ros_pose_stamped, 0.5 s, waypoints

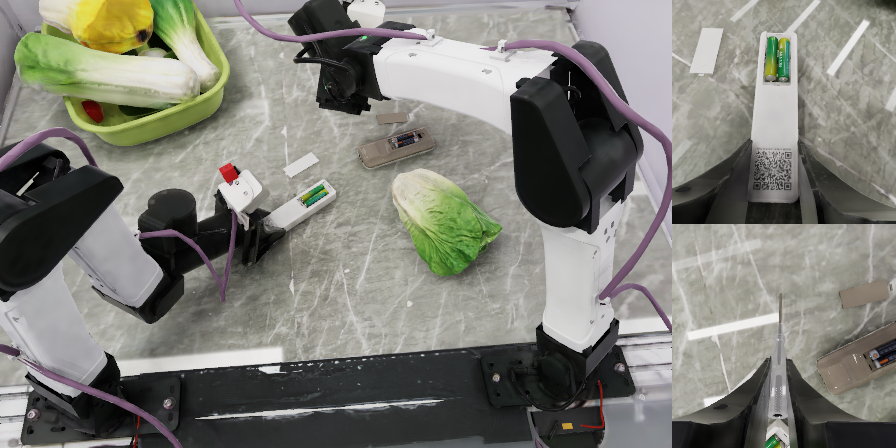R 436 -44 113, 72 -7 -69, -20 -97 -11, 14. L 264 77 23, 55 -78 -29, -82 -57 0, 35. Camera -130 9 715, 48 -4 -87, -8 -100 0
right_pose: {position: {x: 0.4356, y: -0.0443, z: 0.1133}, orientation: {x: -0.913, y: 0.114, z: -0.391, w: 0.011}}
right_gripper: {position: 0.0136}
left_pose: {position: {x: 0.2641, y: 0.0771, z: 0.0234}, orientation: {x: 0.713, y: -0.371, z: 0.526, w: 0.276}}
left_gripper: {position: 0.0349}

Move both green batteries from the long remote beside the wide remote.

right_pose: {position: {x: 0.5254, y: -0.0008, z: 0.0873}, orientation: {x: -0.740, y: 0.088, z: -0.660, w: -0.096}}
right_gripper: {position: 0.0000}
left_pose: {position: {x: 0.2632, y: 0.0779, z: 0.0216}, orientation: {x: 0.719, y: -0.371, z: 0.519, w: 0.276}}
left_gripper: {position: 0.0200}
